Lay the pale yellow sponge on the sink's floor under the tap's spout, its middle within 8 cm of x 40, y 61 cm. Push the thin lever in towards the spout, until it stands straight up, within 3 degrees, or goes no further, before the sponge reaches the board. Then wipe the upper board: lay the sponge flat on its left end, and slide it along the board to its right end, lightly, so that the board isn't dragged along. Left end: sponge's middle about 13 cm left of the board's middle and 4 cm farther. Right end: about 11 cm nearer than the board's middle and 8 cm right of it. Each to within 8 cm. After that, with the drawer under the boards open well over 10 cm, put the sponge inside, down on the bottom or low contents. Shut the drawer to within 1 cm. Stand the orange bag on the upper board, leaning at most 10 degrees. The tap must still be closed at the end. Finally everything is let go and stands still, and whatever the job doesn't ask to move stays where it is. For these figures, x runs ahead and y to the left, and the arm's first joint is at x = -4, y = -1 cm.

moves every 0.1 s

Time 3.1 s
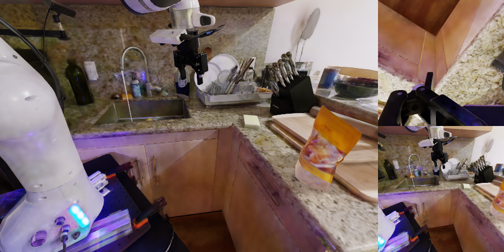C528 R502541393510598515435495576088e408446306

R505508495496499497460
R509517489493498493460
R519533478486497486460
R528546470481497480463
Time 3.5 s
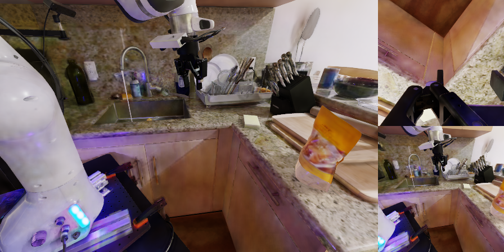C528 R504546389517598507433506574059e409446308

R535557463476496475473
R537563461474495474483
R538566461474494473494
R537563464475494475500
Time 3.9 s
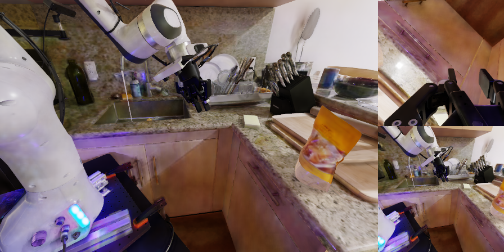C528 R514563376542588480436545562037e414446318

R528547476483495482500
R529548477483495481500
R533551475481495479500
R539557468477495474500
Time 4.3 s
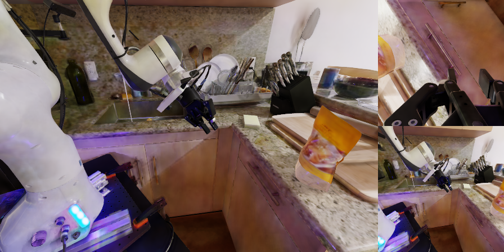C528 R521578365561571464444570545037e428447327

R542565468476494473500
R544570471476494474500
R545573473475494474500
R548575476476494475500
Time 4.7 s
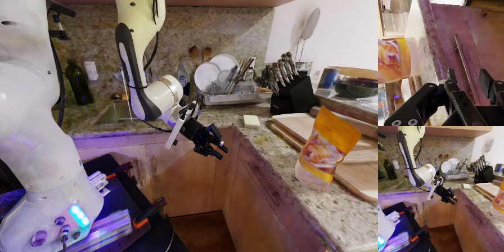C528 R531594351578540452464591518037e454459341

R551577477477494475500
R554570483483495481500
R557562489489497486500
R549544496495498492500
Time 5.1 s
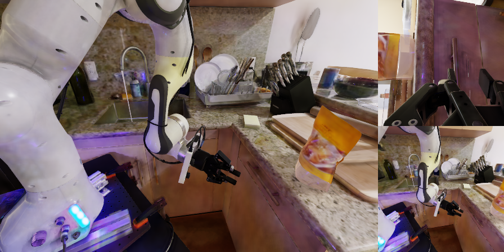C528 R543614344585518451478598499037e475483354

R542526501498499494500
R528510504500499496500
R517501505500499497500
R510497504
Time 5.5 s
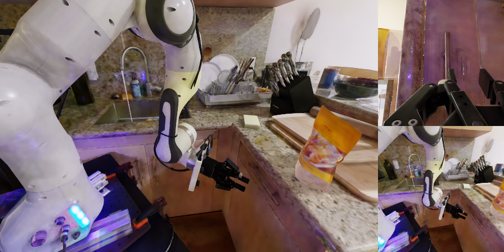C528 R550619344585516450481598498037e480492356

R507497503
R506497502
R505497502
R505497501
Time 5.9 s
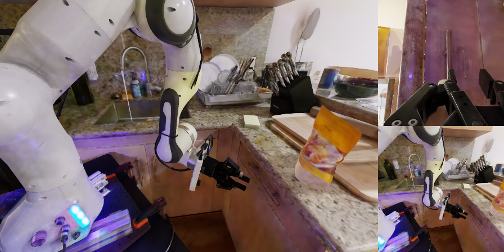C528 R551619344586515451482598498037e480492356

R504498501
R502499500
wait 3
R509500502
R519499503
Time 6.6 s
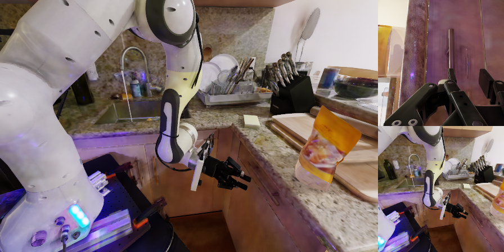C528 R553618344586514452483598498037e480492356

R529498504
R535498505
R532501504
R528504503501502503500
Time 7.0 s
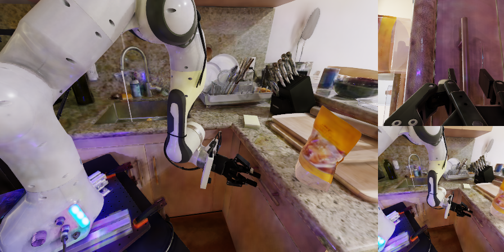C528 R561616346587511452485599496037e481493355

R518506501502502503500
R510507501502501503500
R504508500501501503500
R501508500501500503500
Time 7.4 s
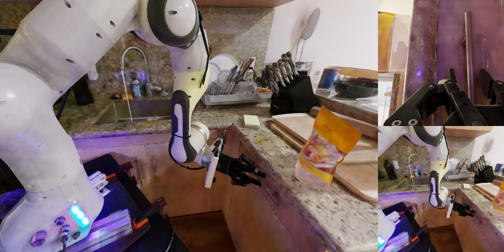C528 R565616346586511451485599497037e481494355

R501507500501500503462
R501506500501500503462
R501504500501500503466
R501502500501501502476
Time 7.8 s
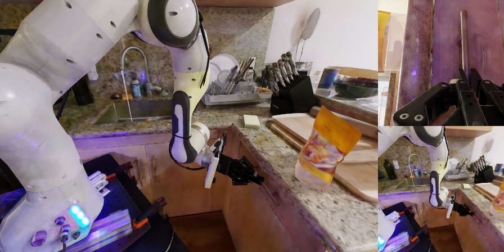C528 R565617346586513451483599497012e482494355

R501501499501500501486
R501500499501500501489
R501500499501500501489
R501500499501500501489
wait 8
R491500498
R481500496
R465500494500500503490
R449500491500501506490
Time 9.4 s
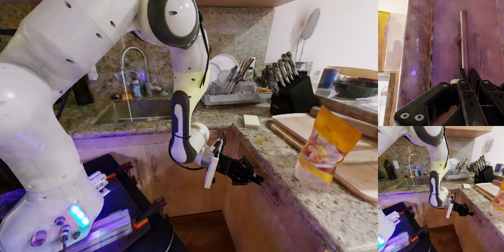C528 R564617346586514451482598497011e481493355

R433500489500501509490
R421501487500501511490
R415501486500502513490
R413501486500502514490
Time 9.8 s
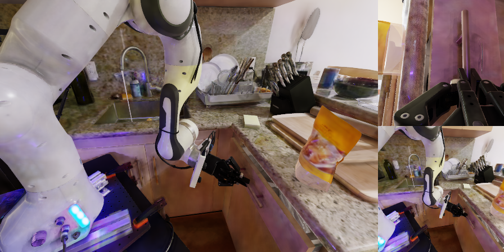C528 R549617344585520452474596494011e478487354

R414501486500502515490
R416501487500502516490
R417501487500502516490
R418501487499502516490
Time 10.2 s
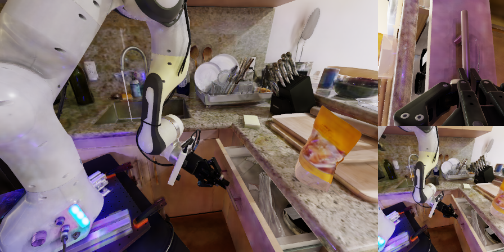C528 R530618342582530451463593494011e472480354

R421501488499502516490
R423501488499501516490
R436500490499501514490
R448500492499501511490
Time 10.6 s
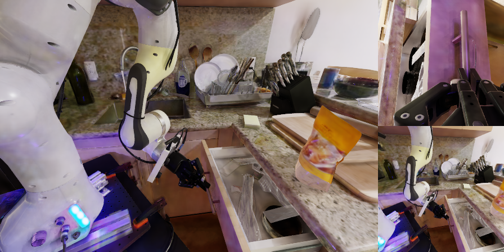C528 R514618340578539450452588493011e468474354

R463500494499501508490
R474500496500501506490
R481500497500501504490
R484500497500502504490
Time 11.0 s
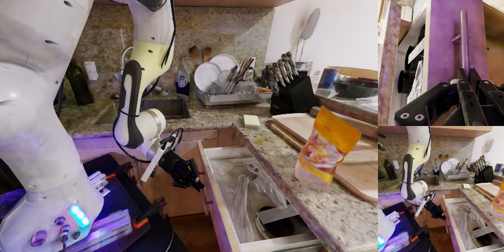C528 R510618339577541451450586493011e466473353

R485500497500502503533
R485500497500502503533
R486500498500502503532
R491496497499501501522
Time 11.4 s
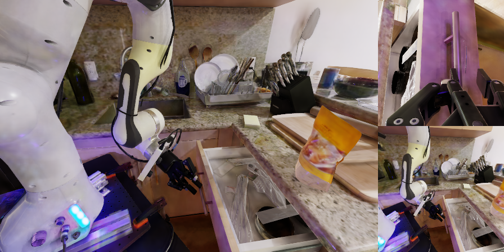C528 R506620340574544450446584494036e465472353

R497494497499500499513
R503492497
R507492498
R508493499
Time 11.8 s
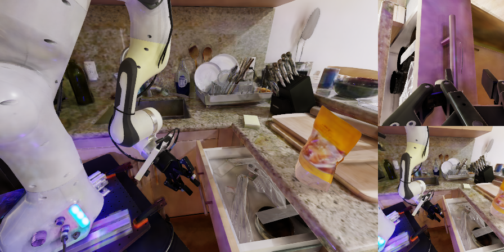C528 R504619339574545450446584494044e464471354

R507495498
R505497497
R503499497
R502501499
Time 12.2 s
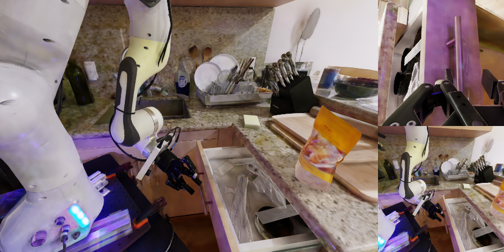C528 R506617339575543450447585494044e464471353

hold
R500502500
R500502500
R500502501
R500502501
R500502501
R500502501
R500502501
R500502501
R500502501
R501502501
R501501501
R501501502
R501501502
R501501502
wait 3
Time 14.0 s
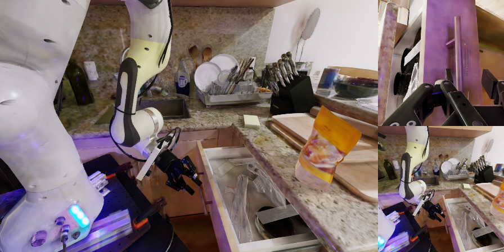C528 R506618339575543450447585493044e464471353

hold
R493493505
R486485509
R480471519502500502540
R475457525504501504540
R487441534510500511540
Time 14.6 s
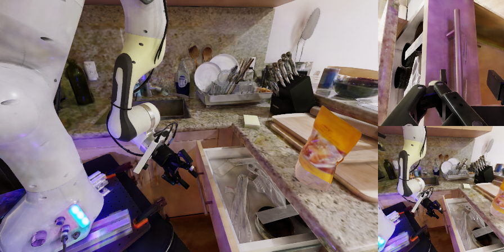C528 R502614346574546451445583494062e459467351

R500432540517499517531
R515423542522498522521
R524417541525498524512
R529418541526497525500
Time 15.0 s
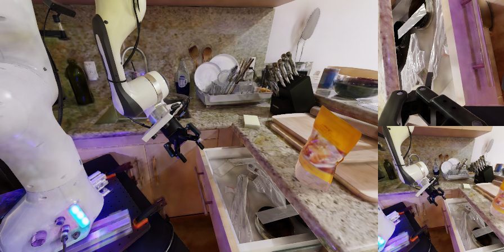C528 R507598361561570463427568509088e439451335

R530423545526497524500
R535435550526496523500
R542446557525496522500
R552460560523496520500
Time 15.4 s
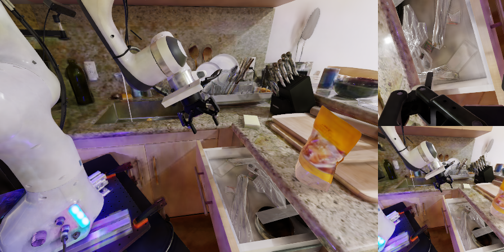C528 R518578374543589484414545522088e426446325

R559472562521496518500
R566485564519496516500
R571495565517497515500
R576501564515498514500
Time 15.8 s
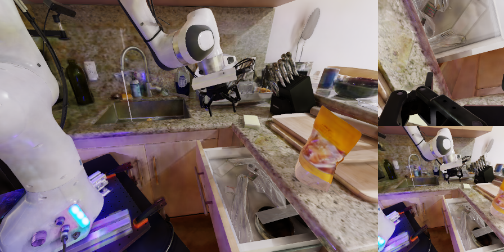C528 R536571389529596502407527525088e437449328

R579503563513498514500
R581502563513498514500
R582500563514498514500
R576503561513499513500
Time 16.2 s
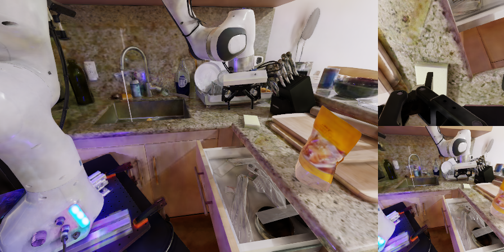C528 R555571401517598512404514526088e454456335

R571506559513499512500
R555519551511499509500
R542530545510499507500
R527531534507500505500
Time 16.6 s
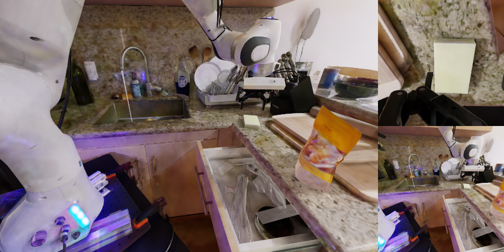C528 R572578413508598520403503525088e471471341

R516526526506500503500
R510512519505500502500
R507499515505500501500
R505491512504501500500
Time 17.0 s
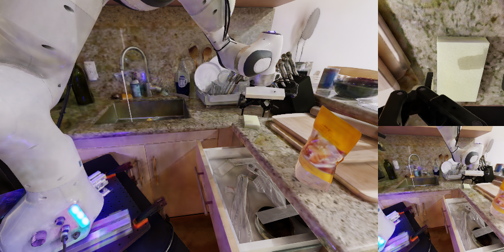C528 R575585416506597522403500525088e477477344

R504489511504501500500
R502490510504501500500
R501491509504501500500
R500493507503500500500
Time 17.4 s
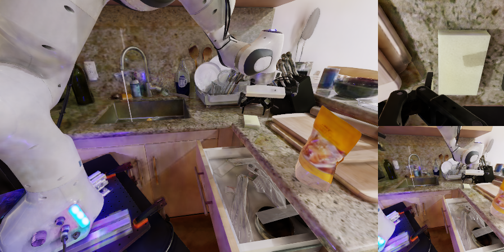C528 R576584418506597524403500526088e477478344

R500495504
R500497501
hold
hold
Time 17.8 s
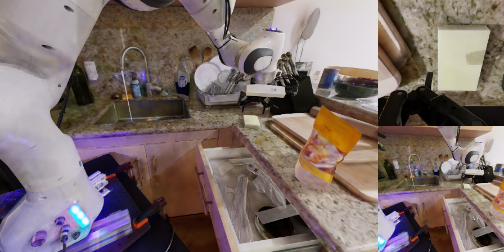C528 R576583419506597525403500525088e477478344

hold
R502509499
R504519499500501500500
R505529501
R506536504
R507536506
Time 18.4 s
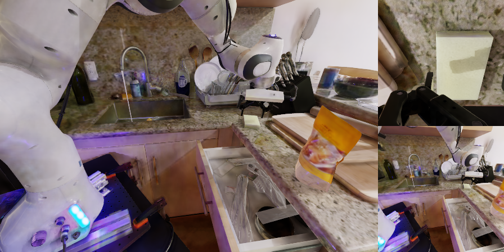C528 R575588419505597525403499526088e478479344

R508532508
R508521508
R507512507
R507505506
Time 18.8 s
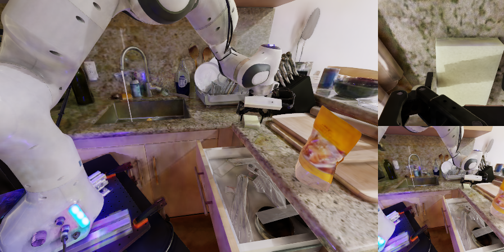C528 R576595420505597525403498526088e481484345

R506503505
R506503504500500498460
R505504503500500498460
R504504502500500499460
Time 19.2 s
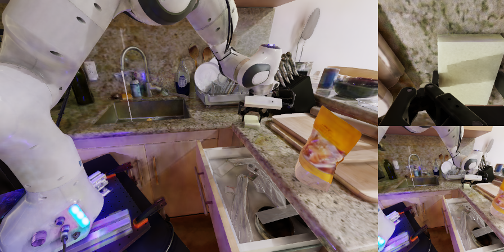C528 R577595421506597525403499526069e481484346

R503504501499500499460
R503503500499500499460
R502502499499500499460
R502501499499500500460
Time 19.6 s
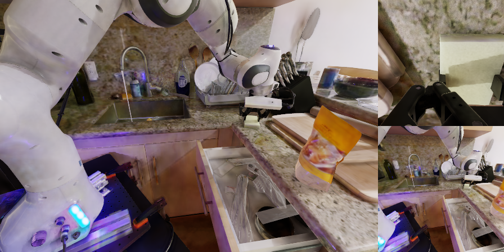C528 R577595421506597525403499526060e481485346

R501501499500500500460
hold
hold
hold
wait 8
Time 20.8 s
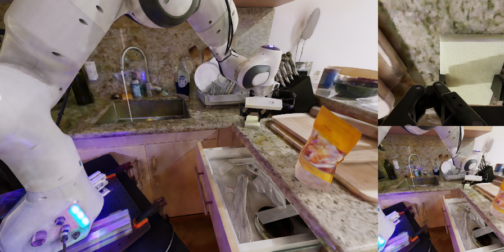C528 R578596421506597525403500526060e481485346

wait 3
R498489497
R497477493
R491455488
R483434484
R462427485499498501490
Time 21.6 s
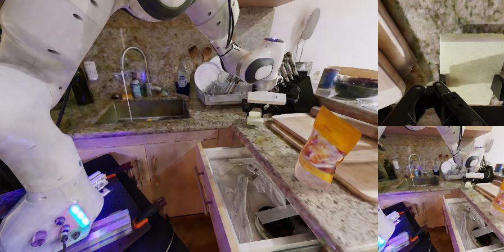C528 R579587419508596526404501526060e479480344

R442428488498496502490
R418446497498495502490
R402464504498495502490
R393480508498495502490
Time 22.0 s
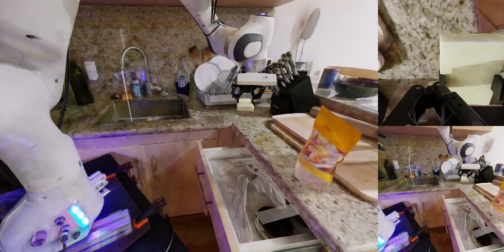C528 R565572421506596526402501520060e469468341

R392488511499496502490
R395491512500497501490
R398490511501498501490
R401489510501499500490
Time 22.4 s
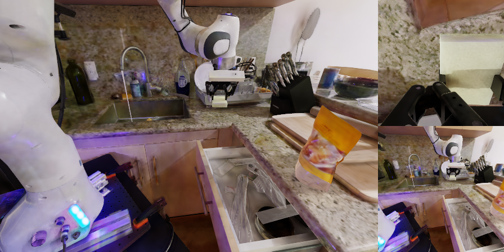C528 R533571431502597525401500511060e453458340

R402488510501499500490
R403488510501499500490
R404488510501499500490
R405489511501499500490
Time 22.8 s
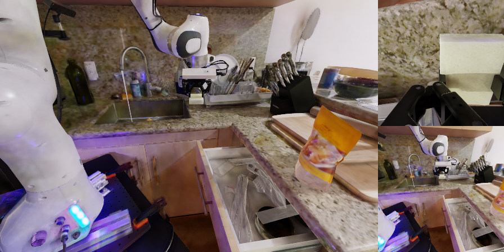C528 R505570438501597524400500504060e441452339

R407489511502499500490
R408492513502500500490
R410494514502500500490
R412498516501500500490
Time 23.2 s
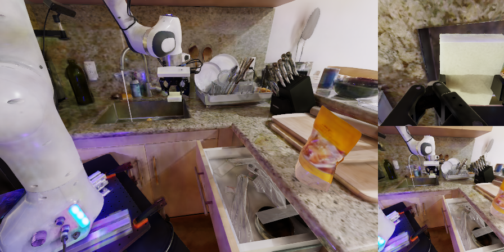C528 R477569446499597525400500498060e432450338

R413501518501500500490
R416505520501500500490
R419508522501500499490
R421513524500500499490
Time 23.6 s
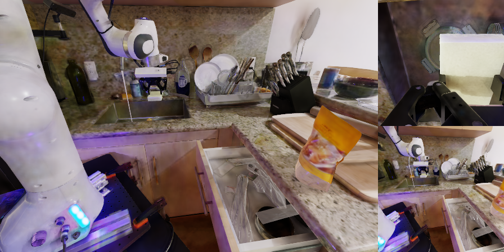C528 R451571455498597525400500493060e427450340

R422518528500500500490
R422523532500500501490
R423526537501500502490
R424528541501500502490
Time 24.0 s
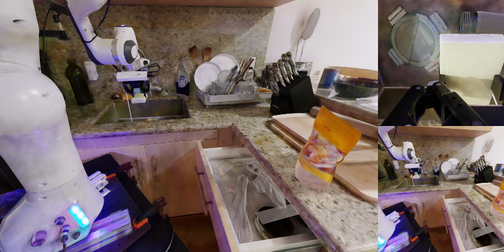C528 R429576462499597525401501490060e427452346

R425529543
R432528541500501502490
R438526539
R455520532
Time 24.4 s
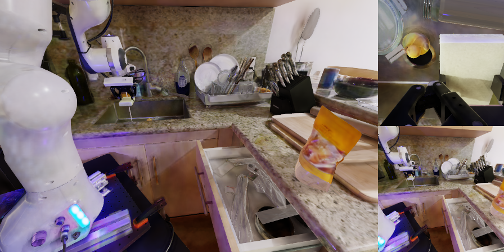C528 R404584473496597526401499486060e427459360

R470515526500502500490
R487508517
R498503511500503499490
R504499507499504499490
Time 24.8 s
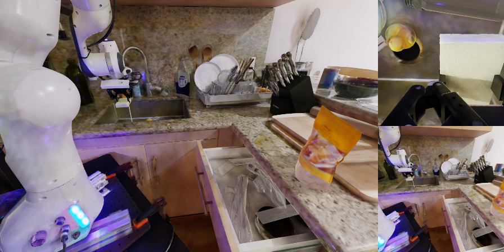C528 R398588478495596526401499485060e427463366

R505498504499504498490
R504498502499504498490
R503499501499504498490
R502499500499503499490
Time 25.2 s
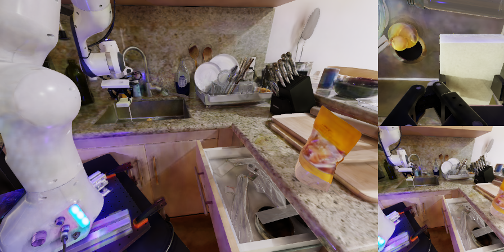C528 R399588479496596526401499487060e426463366

hold
hold
hold
hold
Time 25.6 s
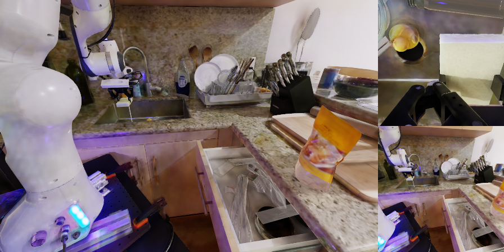C528 R399588479497597526401500489060e426464367

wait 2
R499508503
R498518508
R496535517
R494549525
R492560533
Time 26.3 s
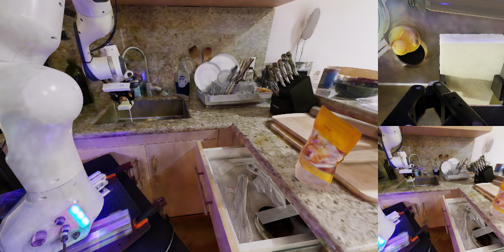C528 R400595481499597524401501489060e425468372

R491566538
R491568541502499502490
R491567542502499502490
R491564541503500502490
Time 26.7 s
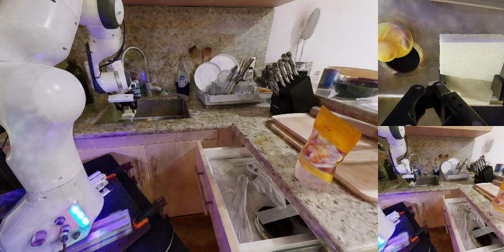C528 R399613489499597523401501488060e424482383

R491561540503500502490
R491554535503500502490
R492547531503500502490
R494537525504499502490
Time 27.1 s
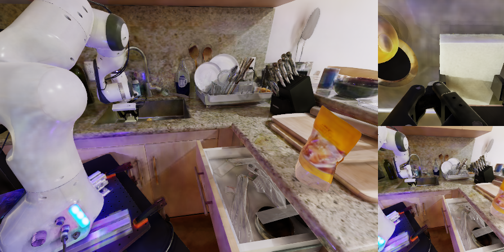C528 R397629496499597522401501489060e423496391

R496529521504499502490
R497518516503499502490
R498510512503499502490
R498504510503499501529
